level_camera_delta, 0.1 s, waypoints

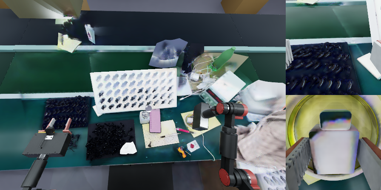R 351 752 134, 0 100 0, -25 0 -97, 41. L -376 606 98, -3 37 93, 100 3 2, 70. Base. Head 0 54. Camera 784, 4 93 38, 100 -5 0

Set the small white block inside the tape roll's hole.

R500500500500501500508 L500500500 B500500500 E500499
